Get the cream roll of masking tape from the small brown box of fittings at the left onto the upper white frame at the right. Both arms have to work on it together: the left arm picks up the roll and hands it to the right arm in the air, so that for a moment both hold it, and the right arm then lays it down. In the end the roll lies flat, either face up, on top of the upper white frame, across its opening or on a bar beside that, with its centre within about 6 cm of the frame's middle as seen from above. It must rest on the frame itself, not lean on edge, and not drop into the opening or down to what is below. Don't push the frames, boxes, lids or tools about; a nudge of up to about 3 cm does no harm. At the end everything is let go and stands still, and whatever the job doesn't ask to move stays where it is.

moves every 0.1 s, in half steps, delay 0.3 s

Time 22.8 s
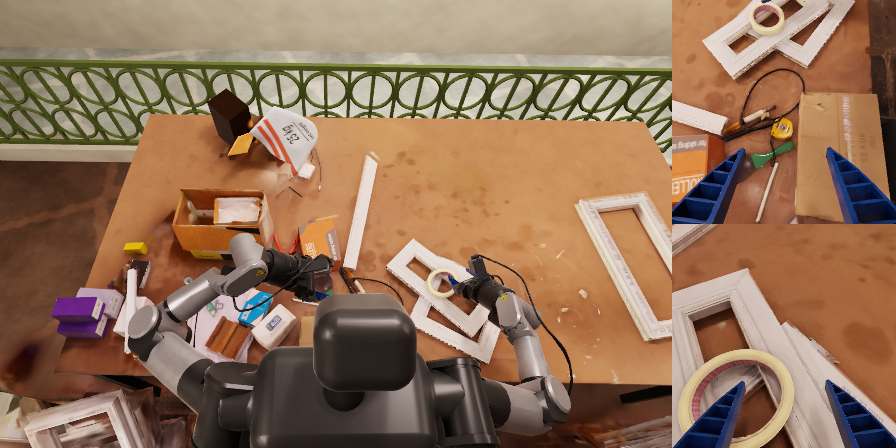C559 R606814387473567569593500537066e612741278 L495766355566574507511500401065e399729312

hold
hold
hold
hold
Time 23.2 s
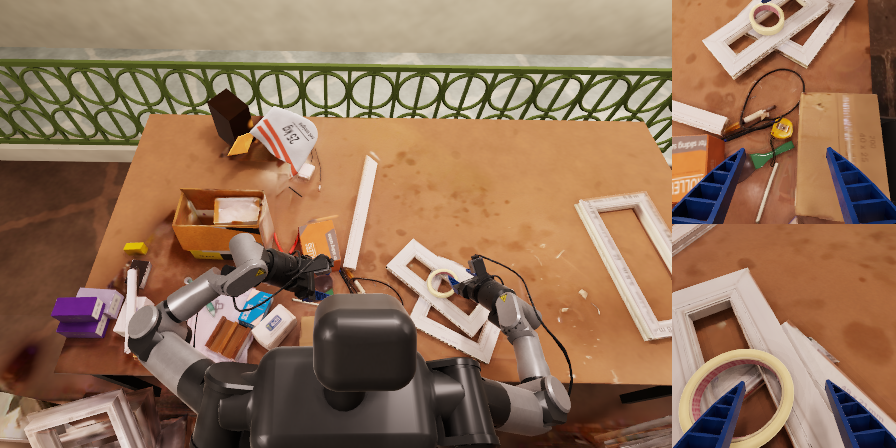C559 R606814387473567569593500537066e612741277 L495766355566574507511500401065e399729312

hold
hold
hold
hold
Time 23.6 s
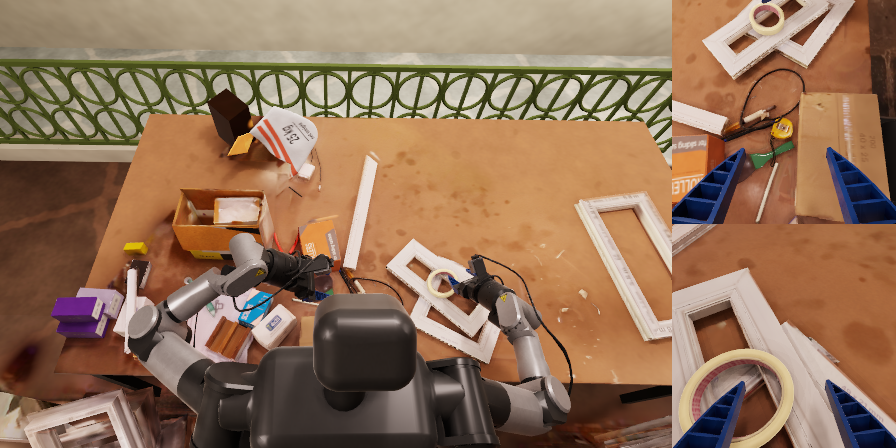C559 R606814387473567569593500537066e612741277 L495766355566574507511500401065e399729312

done
